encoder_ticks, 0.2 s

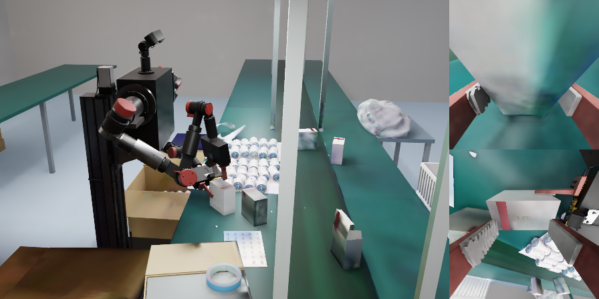R joints 145 -98 -123 -106 -141 -139 22, 331 -143 164, 15 13 -98, -64 77 0, 61. L joints -59 -112 146 -97 26 24 12, 315 -106 60, 60 -73 -34, -77 -64 0, 57. Camera 530 -1771 871, -10 93 -34, 99 11 0
3693,938,652,839,443,465,2303,61,1378,779,3707,941,2344,2326,2182,57

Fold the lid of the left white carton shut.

3696,943,654,834,458,466,2314,62,1378,779,3707,941,2344,2326,2182,54
